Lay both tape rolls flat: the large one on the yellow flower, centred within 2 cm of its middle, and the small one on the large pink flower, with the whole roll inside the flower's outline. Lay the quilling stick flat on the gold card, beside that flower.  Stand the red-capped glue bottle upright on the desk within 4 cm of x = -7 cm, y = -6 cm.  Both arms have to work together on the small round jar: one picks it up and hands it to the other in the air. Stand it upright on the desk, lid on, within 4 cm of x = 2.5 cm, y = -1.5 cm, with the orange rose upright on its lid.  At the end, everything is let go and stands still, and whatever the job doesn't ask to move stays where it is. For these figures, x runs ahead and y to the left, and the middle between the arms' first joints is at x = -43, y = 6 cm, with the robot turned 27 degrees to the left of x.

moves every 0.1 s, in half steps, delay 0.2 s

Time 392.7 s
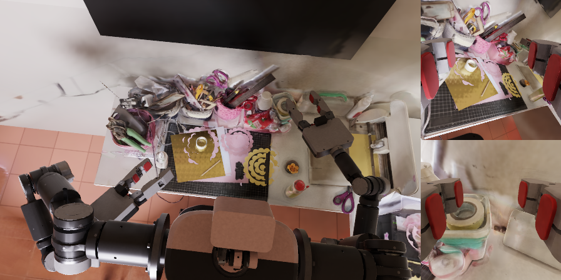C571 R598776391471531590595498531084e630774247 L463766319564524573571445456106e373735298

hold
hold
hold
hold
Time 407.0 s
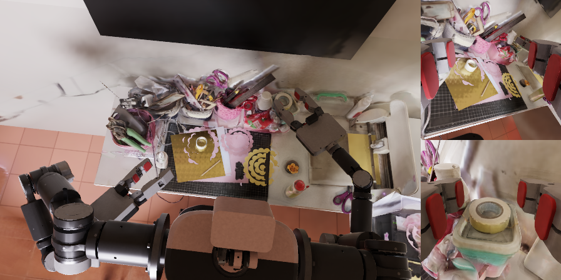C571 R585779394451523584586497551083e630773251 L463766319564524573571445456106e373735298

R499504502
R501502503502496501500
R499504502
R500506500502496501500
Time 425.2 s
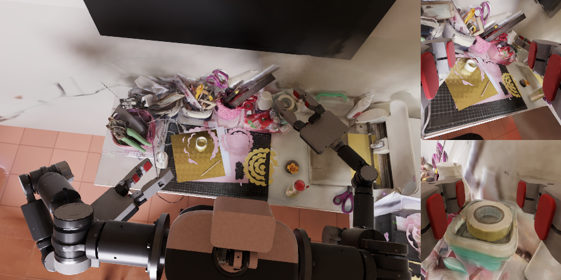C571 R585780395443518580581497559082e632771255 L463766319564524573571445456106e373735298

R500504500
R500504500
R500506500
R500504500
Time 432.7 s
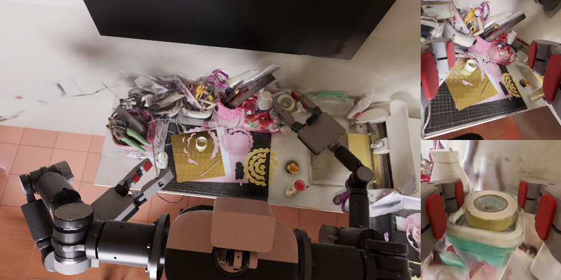C571 R585785396443517580581499558077e629772255 L463766319564524573571445456106e373735298

hold
hold
R500500500501500498496
hold
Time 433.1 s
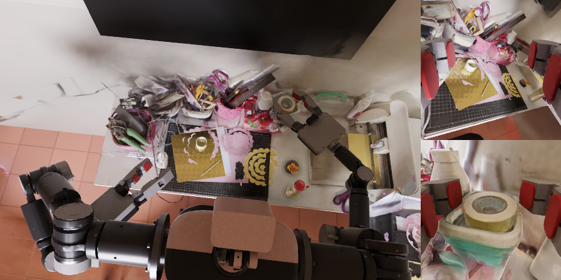C571 R585785396443517580581499558066e629772256 L463766319564524573571445456106e373735298

hold
hold
hold
hold
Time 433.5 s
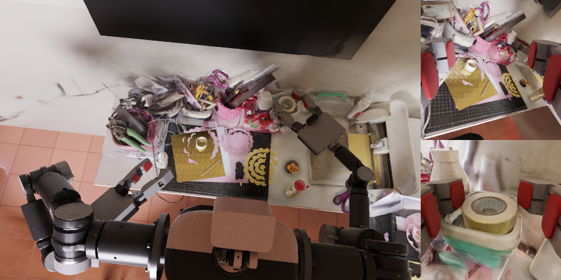C571 R585785396443517580581499558068e629772255 L463766319564524573571445456106e373735298

hold
hold
hold
hold
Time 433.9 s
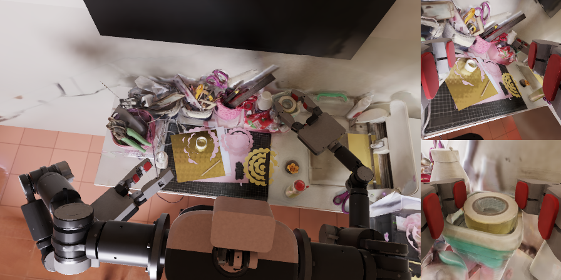C571 R585785396443517580581499558066e629772255 L463766319564524573571445456106e373735298

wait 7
R500498500500500500496
hold
R500498500499500502509
hold
R500498500500500500505
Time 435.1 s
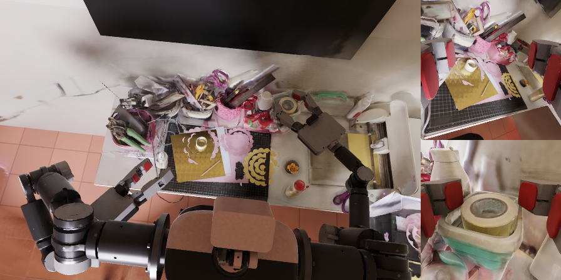C571 R585785396443517580581499558060e629772255 L463766319564524573571445456106e373735298

R500498500
hold
hold
hold
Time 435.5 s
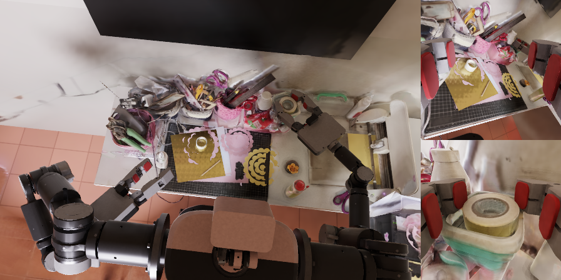C571 R585785396443517580581499558061e629772255 L463766319564524573571445456106e373735298

hold
R500496500
R500496500
R500496500
R500496500
R500496500
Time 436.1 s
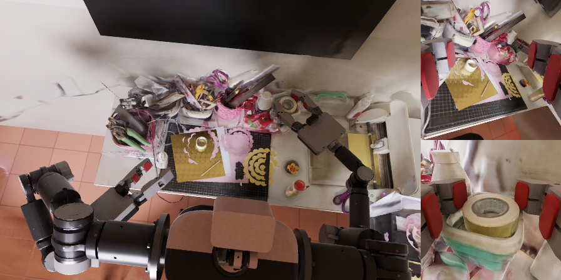C571 R585785395443517580581499558061e629772255 L463766319564524573571445456106e373735298

R500496500
R500494500
R500496500
hold
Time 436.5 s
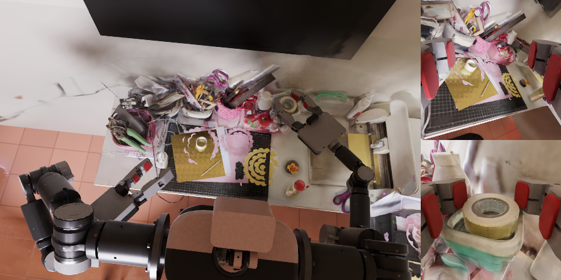C571 R585784395443517580581500558061e629772255 L463766319564524573571445456106e373735298

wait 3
R500498500
R500496500
R500494500
R500494500
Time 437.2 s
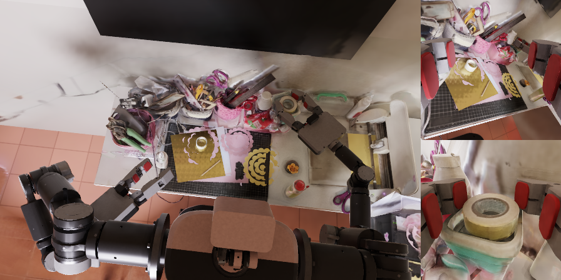C571 R585783395443517580581500558061e630772255 L463766319564524573571445456106e373735298

R500494500
R500494500
R500494500
R499492502
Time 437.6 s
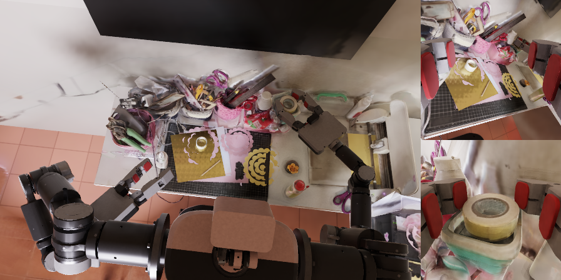C571 R585782395443517580581500558061e630771255 L463766319564524573571445456106e373735298

R500492500
R500494500
R500494500
R500494500
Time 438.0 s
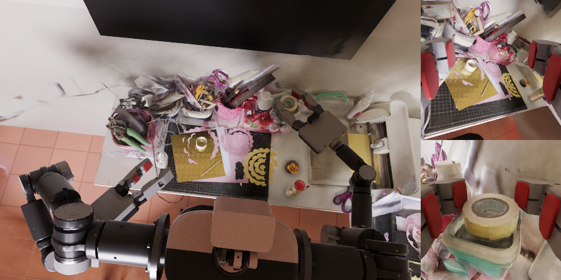C571 R585781395443518580581500558061e631771256 L463766319564524573571445456106e373735298

R500494500
R500494500
R500494500
R500494500
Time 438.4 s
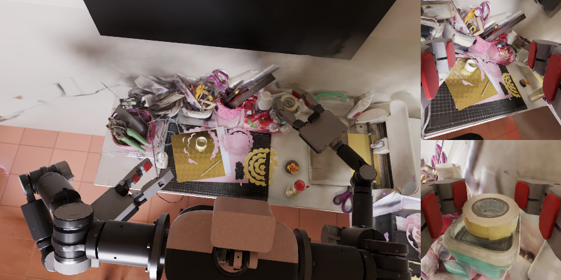C571 R585780396443518580581500558061e631771256 L463766319564524573571445456106e373735298

R500496500
R501496498
R504498498
R504500498
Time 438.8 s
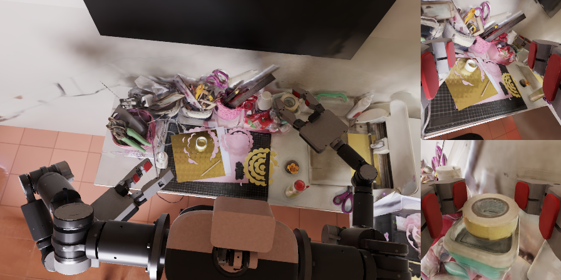C571 R585778396443517580581499558061e631771256 L463766319564524573571445456106e373735298

R505500496
R506500494
R509500494
R509500494
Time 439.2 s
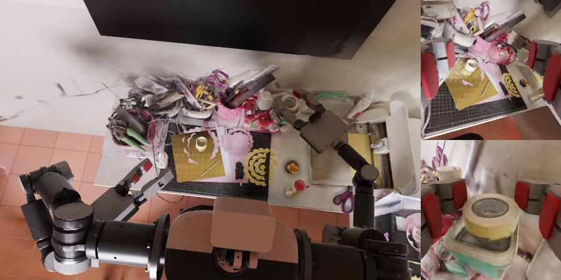C571 R586779395443518580581499558061e632771255 L463766319564524573571445456106e373735298

R509500494
R510500492
R508500495
R507500497
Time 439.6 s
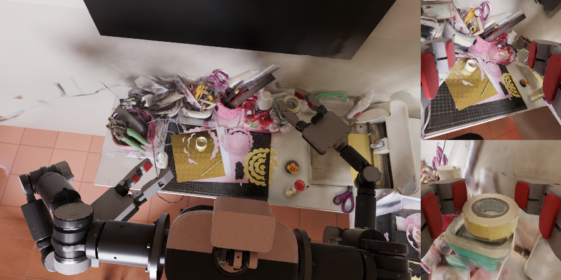C571 R587778393443518580581500558061e633771254 L463766319564524573571445456106e373735298

R506500494
R505500496
R505500496
R505500496
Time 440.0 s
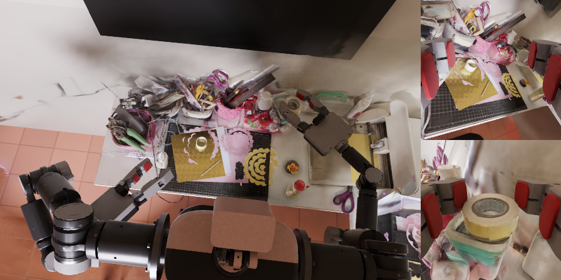C571 R589778393443518580581499558061e633771253 L463766319564524573571445456106e373735298

R505500496
R505500496
R504500498
R504500498
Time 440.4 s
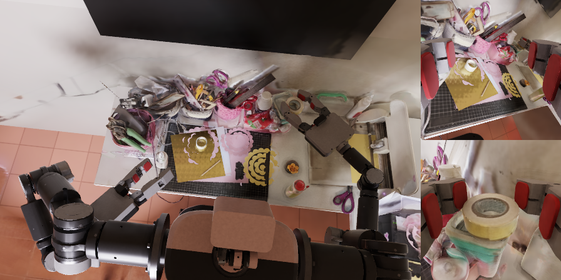C571 R590778392443518580581500558061e634771253 L463766319564524573571445456106e373735298

R504500498
R504500498
R504500498
R502500497
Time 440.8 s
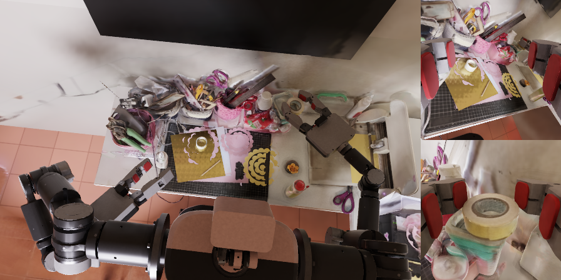C571 R590778391443518580581500558061e634771252 L463766319564524573571445456106e373735298

R502500497
R504500498
R504500498
R504500498
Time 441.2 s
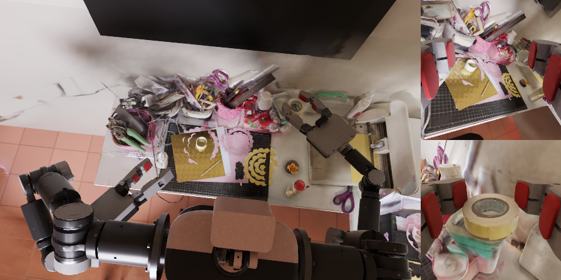C571 R591778391443517580581499558061e634771252 L463766319564524573571445456106e373735298

R505500496
R504500498
hold
hold
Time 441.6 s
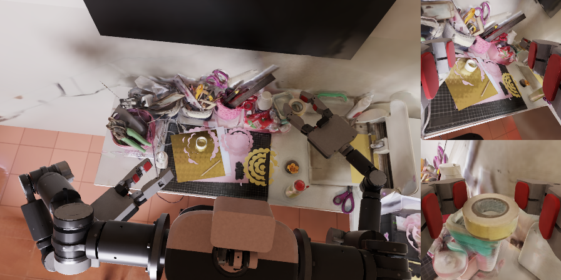C571 R592778390443518580581499558061e635771251 L463766319564524573571445456106e373735298

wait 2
R499502497
R498504499
R500504500
R500504500
R500504500
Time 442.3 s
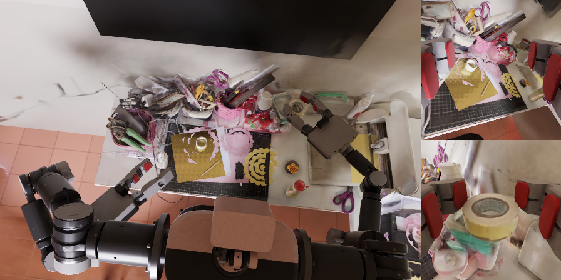C571 R592779390443518580581499558061e634771251 L463766319564524573571445456106e373735298

R500504500
R498504499
hold
hold
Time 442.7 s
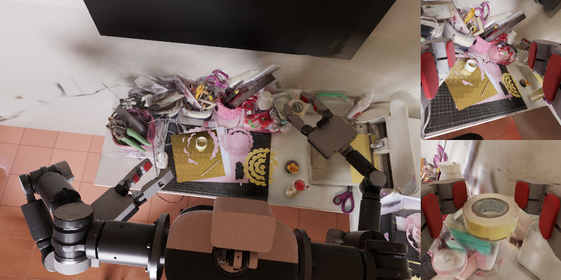C571 R592779390443517580581499558061e634772251 L463766319564524573571445456106e373735298

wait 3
R500502500
hold
R500502500
R500504500
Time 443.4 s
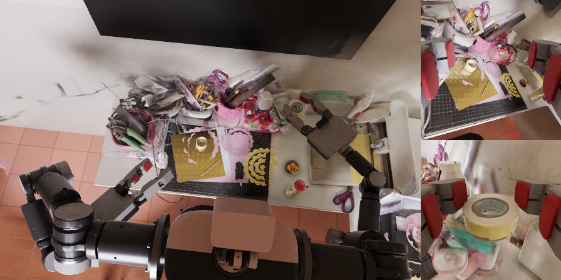C571 R592780390443517580581499558061e634772251 L463766319564524573571445456106e373735298

hold
hold
hold
hold
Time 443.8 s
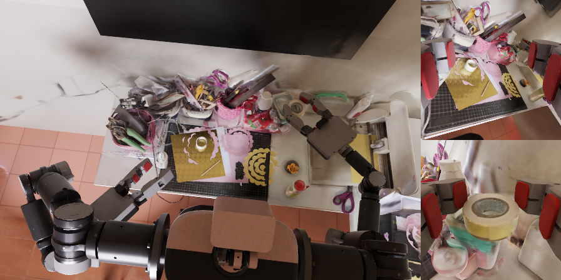C571 R592780390443517580581499558061e634772251 L463766319564524573571445456106e373735298

R502502501
R500504500
hold
R499502502
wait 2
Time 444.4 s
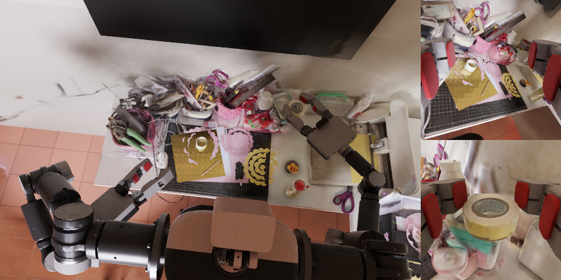C571 R592780390443517580581499558061e634772251 L463766319564524573571445456106e373735298

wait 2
R500500500
R500498500
R500496500
R500496500
hold
R500498500
R500498500500500500508
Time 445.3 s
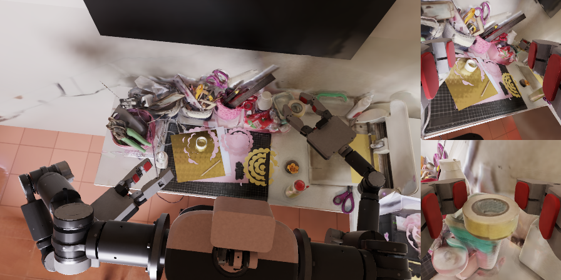C571 R592780390443517580581499558061e634772251 L463766319564524573571445456106e373735298

R501498498500500500508
R500500500500500500505
R500500500500500500508
R500500500500500500505
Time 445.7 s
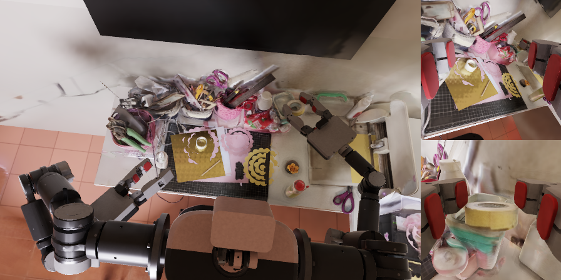C571 R592780390443517580581499558070e634772251 L463766319564524573571445456106e373735298

R500500500500500500509
R500500500500500500506
R502502501500500500510
R500502500500500500508
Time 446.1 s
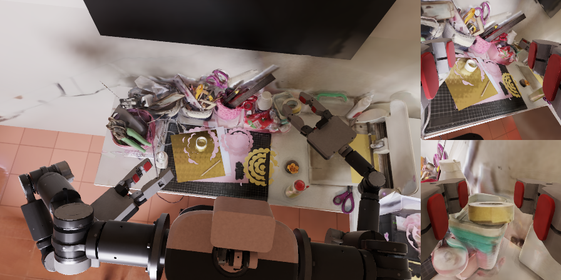C571 R592780390443517580581499558078e634772251 L463766319564524573571445456106e373735298

R500500500500500500507
R500502500500500500507
R500502500500500500505
hold
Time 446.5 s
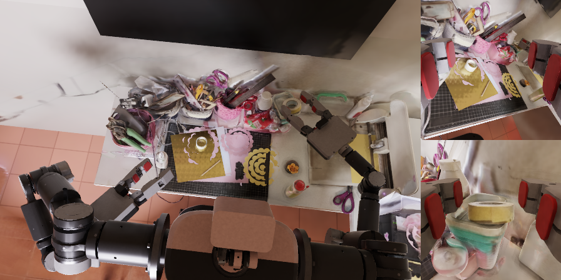C571 R592780390443517580581499558089e634772251 L463766319564524573571445456106e373735298

hold
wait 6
R499500502498502496500
R498500503494504491500
R498500503491506487500
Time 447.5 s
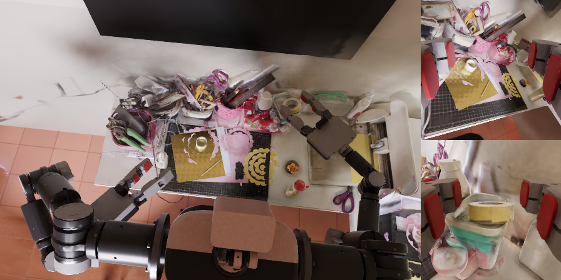C571 R592781390443519580582499558090e634772251 L463766319564524573571445456106e373735298

R498500503489508484500
R498498503489510484500
R500496504489510484500
R500496504491506487500
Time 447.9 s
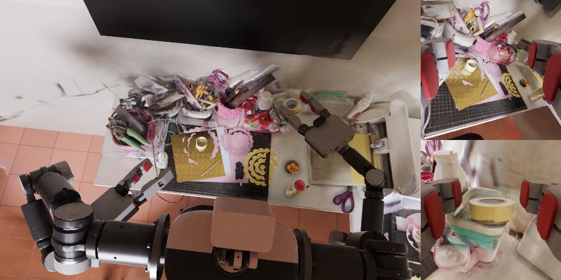C571 R591782390450531581584496553090e637771252 L463766319564524573571445456106e373735298

R500496507490504486500
R498498506484504485500
R503490507490504489500
R503490507489500491500
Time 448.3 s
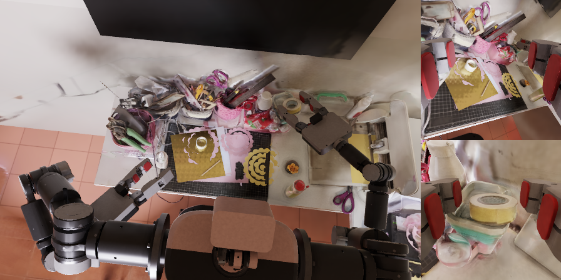C571 R590783391456544578585493552090e640767259 L463766319564524573571445456106e373735298

R501498506480496490500
R504492509480494487500
R504494509479496489500
R504494509480496490500
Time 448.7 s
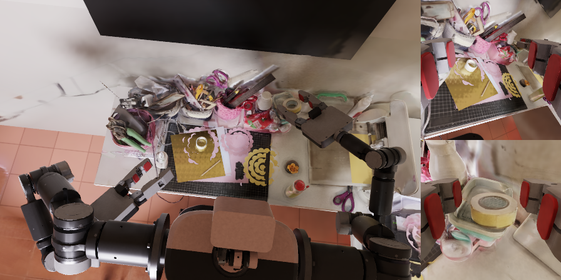C571 R589782391457557570583493556090e643760272 L463766319564524573571445456106e373735298

R504492509483496489500
R504494509488498493500
R505496508490500494500
R504498505495502497500
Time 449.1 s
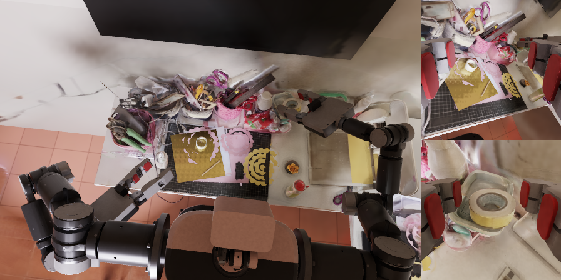C571 R590782392460568561580495559090e644749284 L463766319564524573571445456106e373735298

R503494507
R504498505
R504498505
R505498503
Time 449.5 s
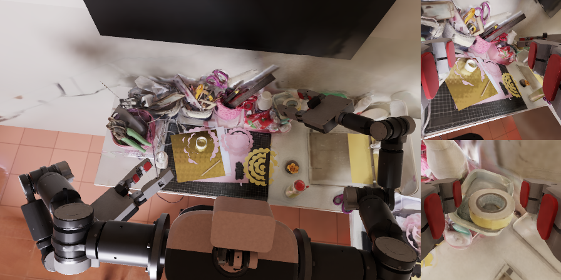C571 R590782392460571558580495560090e644746287 L463766319564524573571445456106e373735298

hold
hold
hold
hold
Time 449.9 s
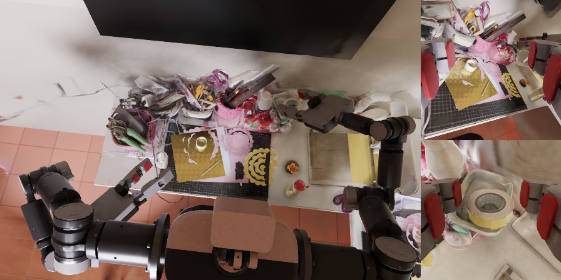C571 R590782392461571559580496559090e644745287 L463766319564524573571445456106e373735298

R502500501499496502500
R503502502496492502500
R505502503496492502500
R502500504498492503500
R503502502
R503504499
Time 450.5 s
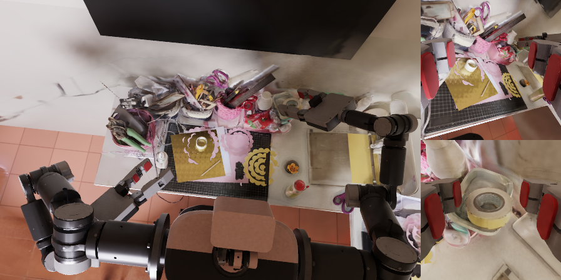C571 R590783393457571555577498564090e645743288 L463766319564524573571445456106e373735298

R501504498
R501504498
R501504498
R501504498
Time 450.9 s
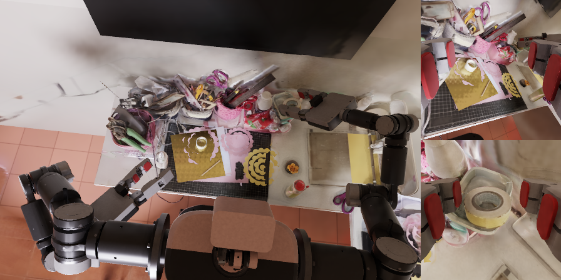C571 R591784392456571555577498564090e645743288 L463766319564524573571445456106e373735298

R501504498
R501504498
hold
hold
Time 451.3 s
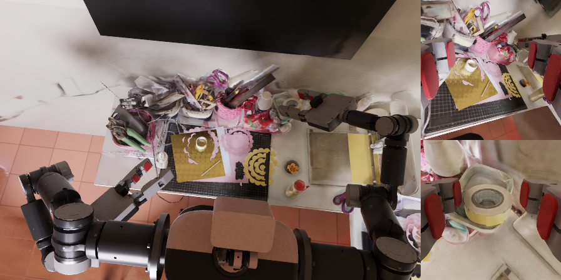C571 R591785392456571555577499564090e645744288 L463766319564524573571445456106e373735298

hold
hold
hold
hold
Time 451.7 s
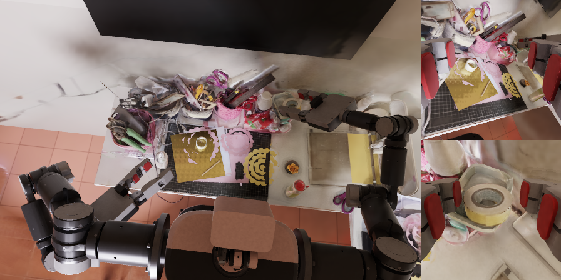C571 R591784392456571555577498564090e645744288 L463766319564524573571445456106e373735298

hold
R502502501
R501504498
R501506498
hold
